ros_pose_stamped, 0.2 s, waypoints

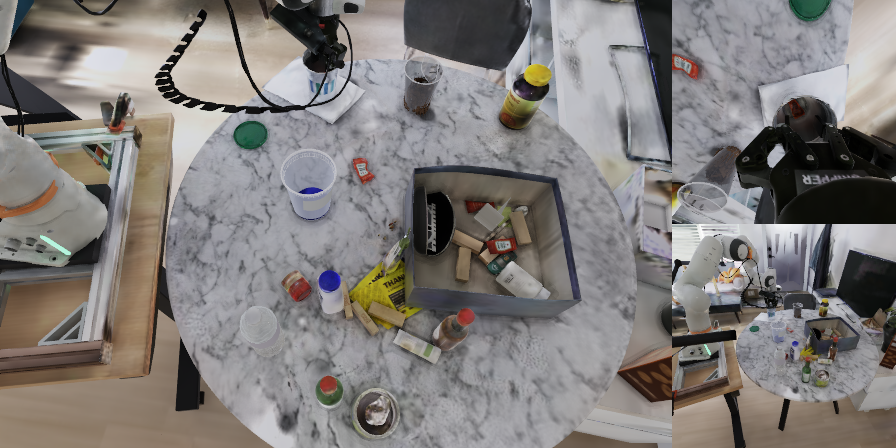R 520 405 108, -3 3 -100, -63 78 4, 47. Camera 489 -434 880, 4 45 -89, 100 -7 0
pose: {position: {x: 0.5200, y: 0.4051, z: 0.1083}, orientation: {x: 0.332, y: -0.943, z: -0.018, w: 0.012}}
gripper: {position: 0.0471}

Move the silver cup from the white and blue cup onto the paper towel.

pose: {position: {x: 0.5301, y: 0.4050, z: 0.0997}, orientation: {x: 0.339, y: -0.941, z: 0.000, w: 0.004}}
gripper: {position: 0.0400}
